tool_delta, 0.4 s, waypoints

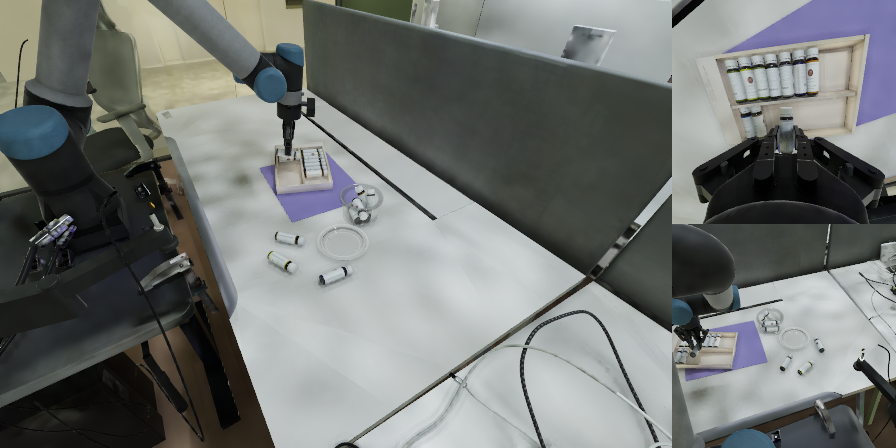R -158 496 943, -12 99 -1, 6 -1 -100, 22. Camera 583, 0 66 75, 100 0 0

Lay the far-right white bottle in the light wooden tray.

R495471504499500489488
